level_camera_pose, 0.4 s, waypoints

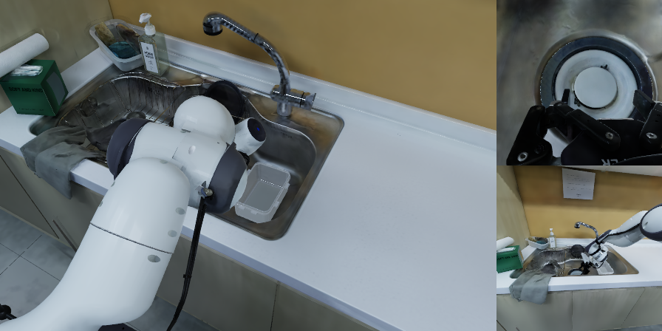R -171 940 820, -57 78 25, 38 -2 92, 88. Camera 1051, 0 74 67, 100 0 0
R457735455443578525538498592088

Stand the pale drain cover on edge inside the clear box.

R454737458440574530546501589087
